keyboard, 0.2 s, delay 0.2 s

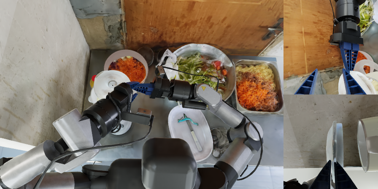R -26 793 319, -98 -18 5, -18 98 -12, 5. L -14 685 266, 51 55 66, -14 81 -57, 44. Camera 1261, 1 94 34, 100 -1 0

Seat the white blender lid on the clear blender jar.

R> a4 f3 s1 i1 e1 l2 x5 L> d1 f3 w3 k1
